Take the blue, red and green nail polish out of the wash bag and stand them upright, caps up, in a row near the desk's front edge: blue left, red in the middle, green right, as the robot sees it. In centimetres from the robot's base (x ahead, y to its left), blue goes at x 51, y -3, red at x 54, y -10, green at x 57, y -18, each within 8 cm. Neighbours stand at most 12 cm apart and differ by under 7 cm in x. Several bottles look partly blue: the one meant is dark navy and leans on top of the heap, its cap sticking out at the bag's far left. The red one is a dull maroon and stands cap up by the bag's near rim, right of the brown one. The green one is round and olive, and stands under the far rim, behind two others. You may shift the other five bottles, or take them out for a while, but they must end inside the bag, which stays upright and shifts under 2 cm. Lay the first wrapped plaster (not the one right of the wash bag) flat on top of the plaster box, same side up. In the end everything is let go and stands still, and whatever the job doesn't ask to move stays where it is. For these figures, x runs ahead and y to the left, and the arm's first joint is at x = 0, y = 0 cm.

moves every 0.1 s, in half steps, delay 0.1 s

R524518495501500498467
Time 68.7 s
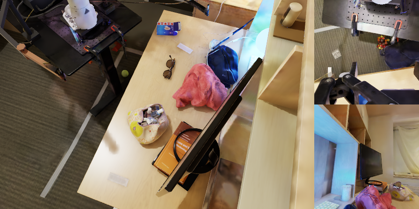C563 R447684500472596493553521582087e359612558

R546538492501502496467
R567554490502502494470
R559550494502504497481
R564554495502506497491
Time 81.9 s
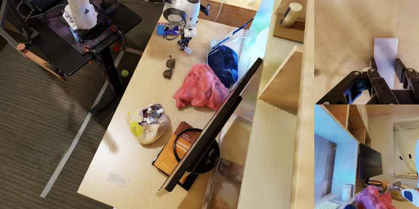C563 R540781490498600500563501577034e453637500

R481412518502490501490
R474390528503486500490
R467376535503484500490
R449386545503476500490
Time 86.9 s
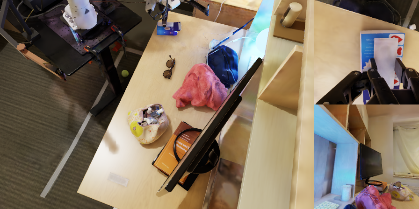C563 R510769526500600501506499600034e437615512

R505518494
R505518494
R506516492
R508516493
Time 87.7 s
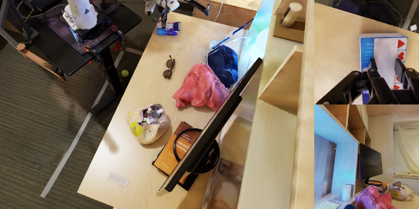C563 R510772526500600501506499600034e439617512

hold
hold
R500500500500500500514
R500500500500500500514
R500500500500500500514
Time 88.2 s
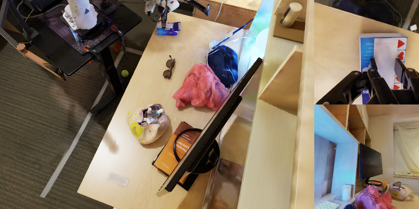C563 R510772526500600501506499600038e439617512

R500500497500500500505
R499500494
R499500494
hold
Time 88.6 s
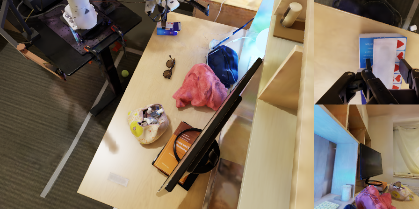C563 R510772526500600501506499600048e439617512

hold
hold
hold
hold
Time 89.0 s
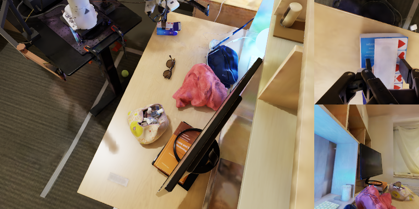C563 R510772526500600501506499600048e439617512

R505476496
R512454494
R510434470497494500500
R502420447495492504500
R487426420495492506500
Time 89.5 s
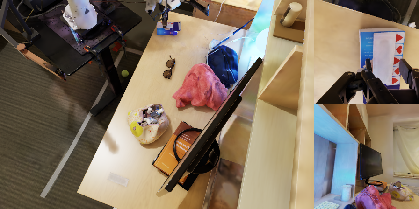C563 R512768525501600502506498600048e436615513

R476440405495492506500
R467454401497492508500
R467470428498494506500
R466474432498494506500
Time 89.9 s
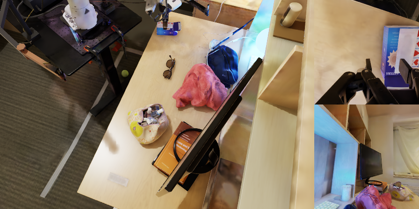C563 R511760512500600500504500600048e429611513

R464472431498492506500
R463468420498492506500
R470472433498492506500
R471472429498494506500
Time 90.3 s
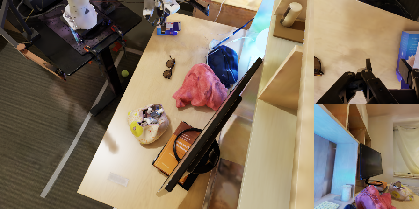C563 R507757501500600499502501600048e426609512

R472472424498492506500
R470470413500492507500
R475474426500494507500
R481476421498492509479
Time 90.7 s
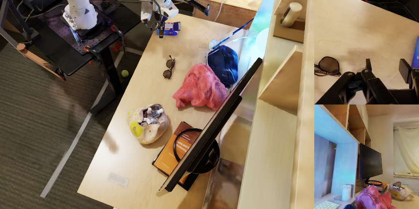C563 R504754491499600498500502600048e422608511

R489476417497490508479
R492476407496488509482
R494480421497488508493
R496484415497488510500
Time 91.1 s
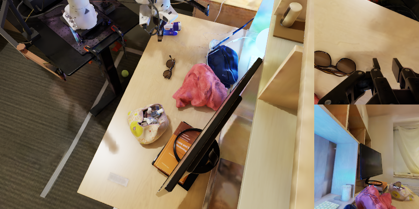C563 R502751480497600497497503600026e421608509

R500486410497486510500
R502488397496486512500
R504494414497488510500
R505498409497488510500
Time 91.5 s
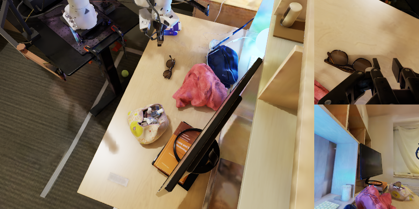C563 R502748468495600495492505600026e420608507

R506500405497486510500
R506498395497484510500
R506500412497488510500
R505498409497488510500
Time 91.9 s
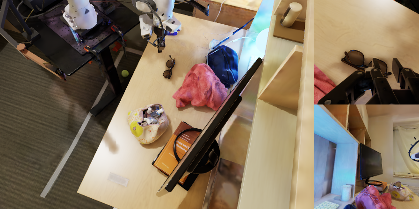C563 R502747457493599493487506599026e422610503

R506498405497488510500
R506496392497486510500
R504498408497488510500
R503498405497488510500
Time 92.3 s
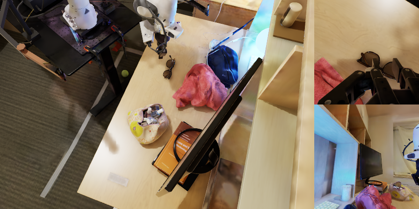C563 R503746445491599491482508598026e423613499

R503498402497488510500
R506496392496486512500
R504498408497488510500
R503500405499488512500
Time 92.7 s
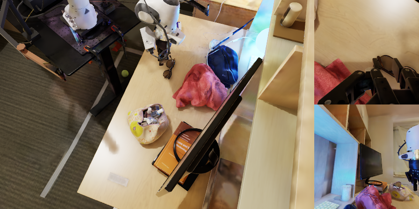C563 R503744434489599488477509597026e425615495

R502500400499488512500
R504496388497488510500
R503498405497490510500
R503500402497490510500
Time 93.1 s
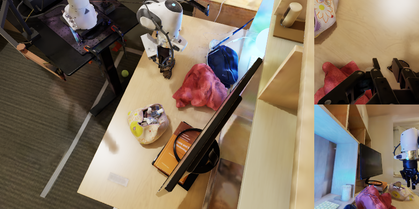C563 R504743422487598486472510596026e427619490

R501500398497488510500
R501496388497488510500
R499498404497490510500
R500500400497490510500
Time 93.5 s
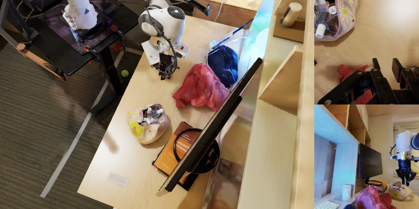C563 R504742411485598484467510594026e429623486

R499502397497488510500
R500502386497488510500
R499504404497492510500
R496514405498494509500
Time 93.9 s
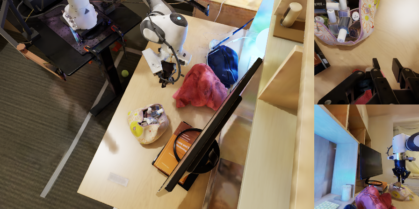C563 R505741399484597481462511592026e431628481

R494522411500496507500
R493526412500496507500
R491522426500498507500
R490522433
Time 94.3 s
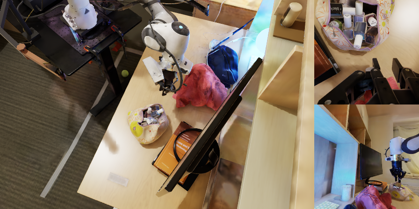C563 R505743390483597481460511591026e433634477

R490522443
R489520447
R487518450
R487516453
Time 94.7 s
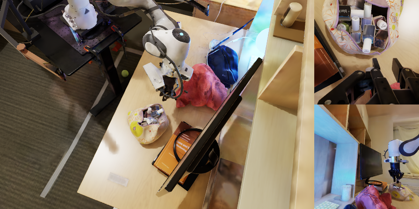C563 R505745385482596480460511591026e435639474

R486516455
R485514456
R484514458
R483512462
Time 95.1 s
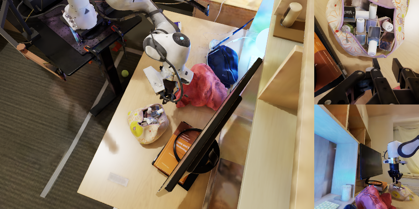C563 R505747381482596480460511591026e435642472

R484510468
R483508472
R484506475
R484504475
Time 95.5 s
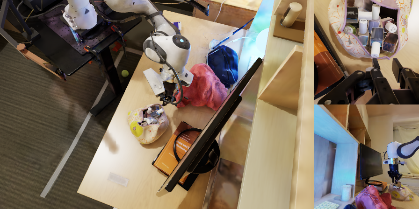C563 R505748380482596480459511591026e436644471

R488504479
R495504486
R501504496
R503502502
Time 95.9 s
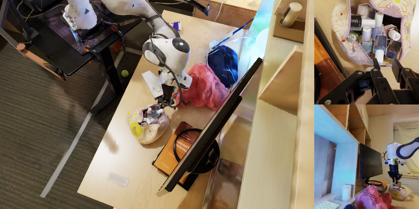C563 R503748377480596480459510591026e436646470

R504498505
R502496504
R500496503
hold
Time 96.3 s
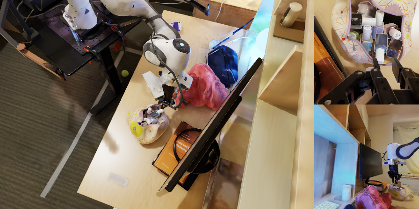C563 R504749377480596480459510591026e436647470

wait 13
R496512499
R496526495
R494536491
R497542488
R499536484
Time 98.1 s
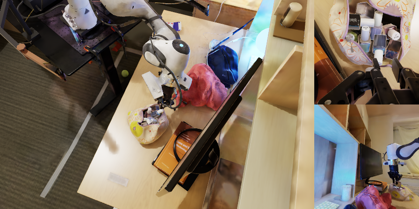C563 R502750377479596481459509591026e435647469

R502534484
R506532482
R509526482
R507528480496498495500
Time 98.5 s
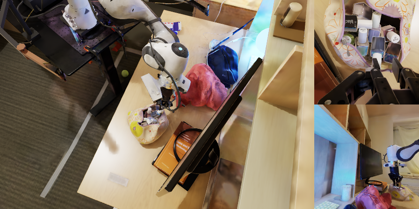C563 R501753377478596482460508591026e435648469

R508528479496498495500
R507526480
R507530480
R507530480
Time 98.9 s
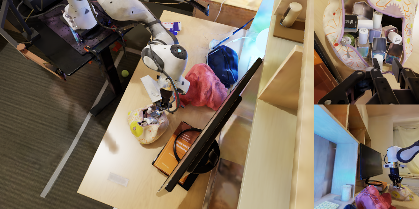C563 R501755377479596482460508591026e435649468

R509528482
R509526484
R511524486
R511524486
